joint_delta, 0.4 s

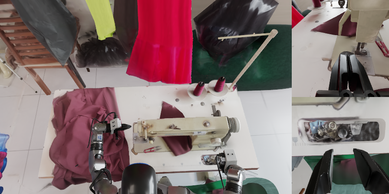R joints 29 -71 -35 5 45 54 42, 136 -411 56, 35 2 -94, -1 -100 -3, 31. L joints -55 36 -15 46 -18 -5 -79, 349 71 97, 13 -94 -32, -99 -12 -6, 0. Camera 19 -19 1122, 44 -1 -90, -4 -100 -1

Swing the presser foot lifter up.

R499494497499497499500499 L486498503500496494499500
